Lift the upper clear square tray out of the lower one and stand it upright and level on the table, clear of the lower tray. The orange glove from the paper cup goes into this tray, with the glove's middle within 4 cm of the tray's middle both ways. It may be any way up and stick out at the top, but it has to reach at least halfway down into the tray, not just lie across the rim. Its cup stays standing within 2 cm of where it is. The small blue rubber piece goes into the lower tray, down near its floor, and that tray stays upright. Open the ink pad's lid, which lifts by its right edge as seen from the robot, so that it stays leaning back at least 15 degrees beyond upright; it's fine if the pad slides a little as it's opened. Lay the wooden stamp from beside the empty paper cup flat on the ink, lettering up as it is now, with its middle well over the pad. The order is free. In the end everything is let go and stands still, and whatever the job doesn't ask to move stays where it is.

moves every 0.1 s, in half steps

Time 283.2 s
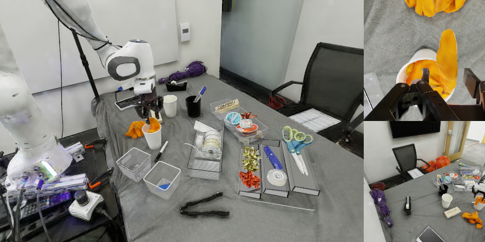C535 R457627439501600499572500570052e386478400

R504506503
R502504502
hold
hold
hold
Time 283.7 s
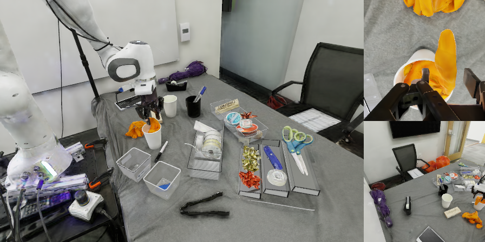C535 R457628439501600500571499570052e387479401

hold
R500498502500500500460
R500498502500500500460
R500498502500500500460
R500498500500500500460
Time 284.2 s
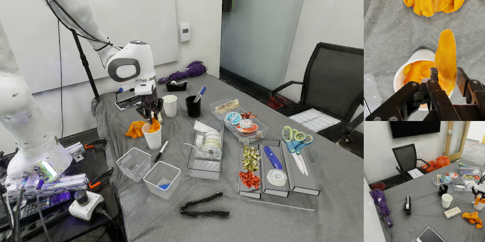C535 R457628439501600500571499570026e387479401

R500498500500500500469
R500498500500500500478
R500498500500500500487
R498498500500500502489
R498498500500500502489
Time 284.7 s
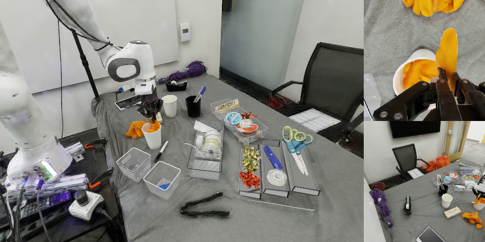C535 R458628440501600500571499570011e387478401

R498498500500500500489
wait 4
R495484493
R490470485
R489444477
R486422468
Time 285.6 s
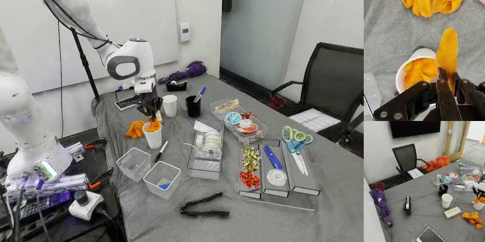C535 R458625440501600501571498571011e384477398

R487394461
R486374457
R485354460
R485342462
R488382469
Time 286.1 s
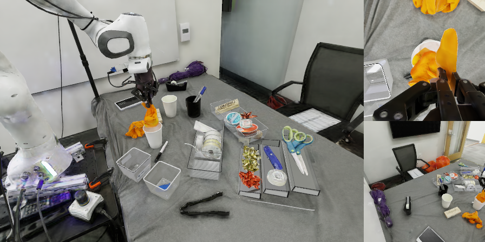C535 R457605436500600502570498572011e370474387

R493428475
R495472478494504501490
R497498480492504501490
R500506486494504501490
R503506492
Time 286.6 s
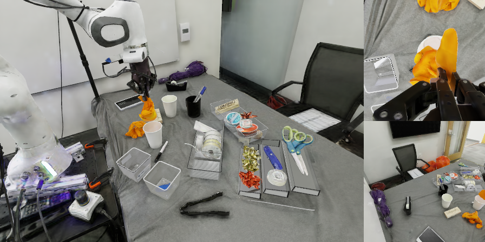C535 R455595434501600501571499571011e363473381

R503506496
R504504497
R502504500
hold
hold
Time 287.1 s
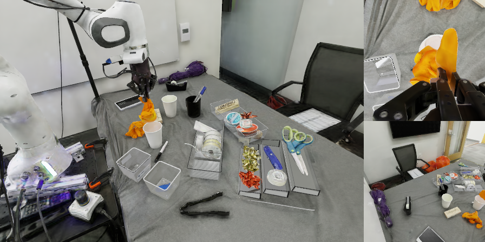C535 R455596433501600500571500570011e363473381

R502498502
R504498501
R502498502
R502498502
R504498501
R504498501
R495500474
R485502446
R474504427
R462504412
R454502409
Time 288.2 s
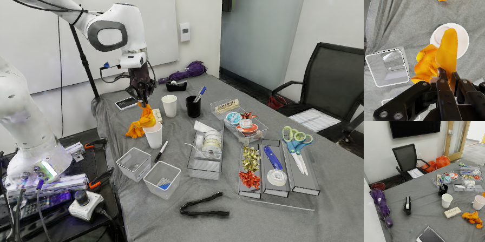C535 R455598423500600498573501569011e361474378

R450500414506494499490
R448500414506494499490
R446502412506494499490
R449502416504494499490
R447516420504494499490
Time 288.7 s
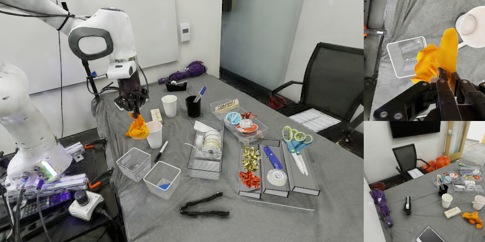C535 R449599406500600498573501569010e351475372

R447528422504494499490
R450534430504494499490
R465554446506494497490
R479570462505494495490
R486578474505494495490
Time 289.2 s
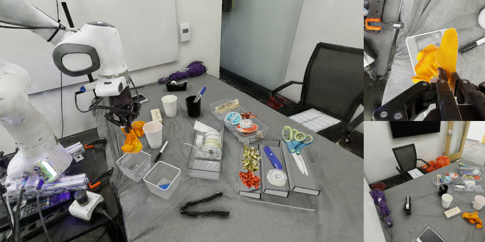C535 R444607393501600499572500569010e348476370

R490592485504496497490
R495600491
R495602495
R497586494
R498568498
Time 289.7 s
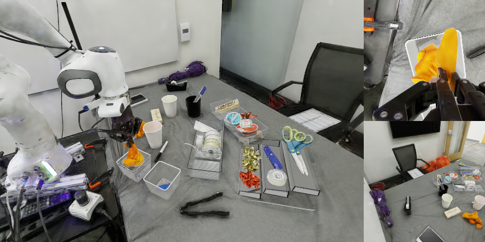C535 R443622391502600500572499569010e361474375

R498544502
R501528506
R501516508502496500534
R503508508504496499534
R501508506504498499533
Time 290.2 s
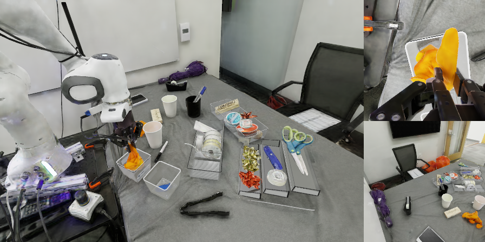C535 R443626391501600499572500570024e368474377

R501506506504498499524
R501506506504498499516
R501504506504498499507
R501504506
R501504504
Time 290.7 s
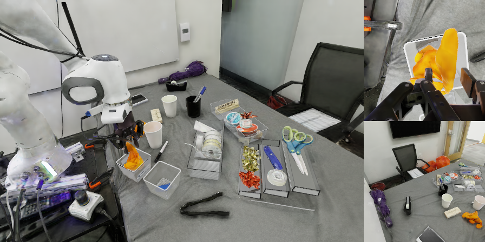C535 R443627391501600500571499570044e368474378

hold
hold
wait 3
R490478499
R480458501
R480432499500500500512
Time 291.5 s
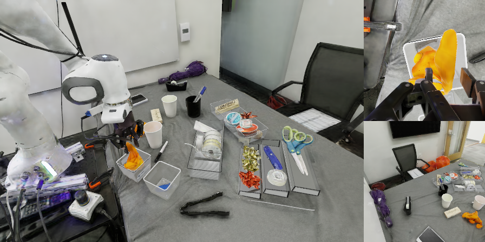C535 R443626392501600501571499571044e366474377

R480408499500500500512
R483392496498502500510
R487384494
R490412489e383526451
R490442485496504497500e419522466
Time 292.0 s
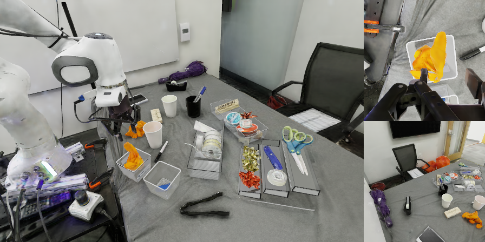C535 R442612394500600503570498572055e350476370

R488468483494504499500
R486484484494504501500
R486492484492504501500
R488494483492504501500
R490492487494504501500
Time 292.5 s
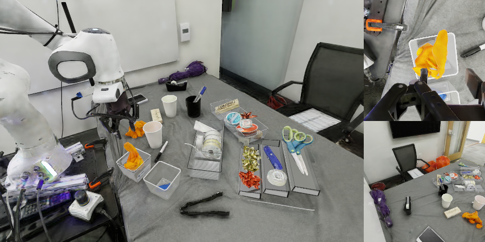C535 R441609392501600501570499571055e346477368

R493494491
R495496495
R498498498
hold
hold
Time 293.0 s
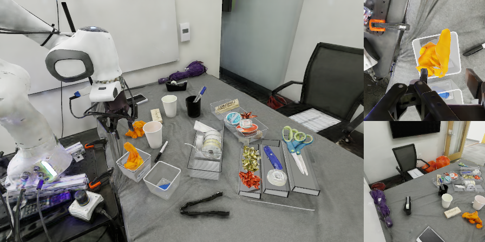C535 R440608391501600500571499570055e343478367

hold
hold
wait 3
Re504498501
R505502507502496502500e511496505
R508502517504492503500e521494507
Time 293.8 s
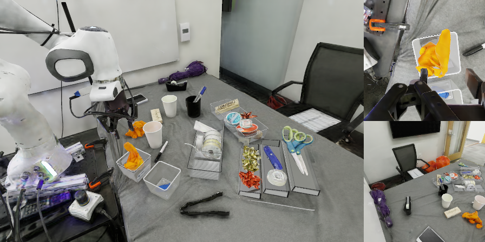C535 R440608392501600500571499571055e344477367

R516500530507484505500e536490513
R524502547509478507500e553484521
R535502564511472509500e573482531
R543504579513466510500e590478539
R549508594515460510500e605478549
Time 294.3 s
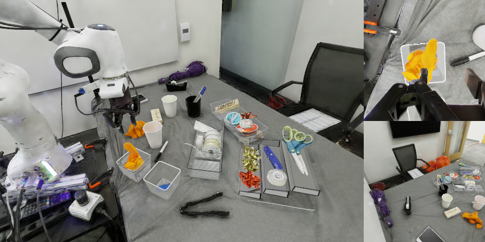C535 R442607401498600506561497579055e349476370

R553512608518456512500e615480559
R553518624519454510500e622484571
R553524640521450509500e626490582
R549530655523448507500e627496592
R545538670527446507500e627504602
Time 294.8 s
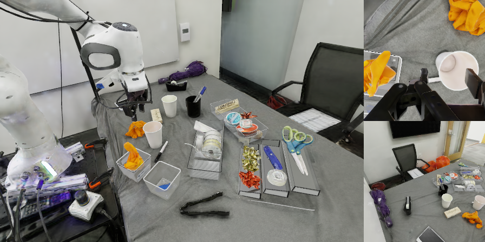C535 R447608424489598518536488592055e365474380

R536546683529444504500e624514611
R527554692531442502500e619524619
R515560702533444502500e613532624
R503568709536444499500e606542627
R490572711538446497500e594550631
